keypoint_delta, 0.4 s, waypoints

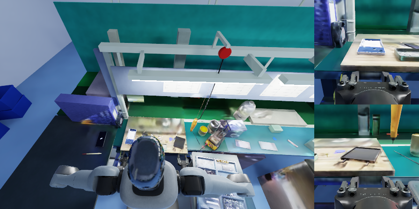R 235 1161 413, 4 31 95, 100 0 -5, 50. L -264 1162 439, 5 31 95, 100 -1 -5, 50. Camera 1193, 1 75 66, 100 -1 0

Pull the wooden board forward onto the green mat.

R500519490541498498459498502 L500518488458500502542500498
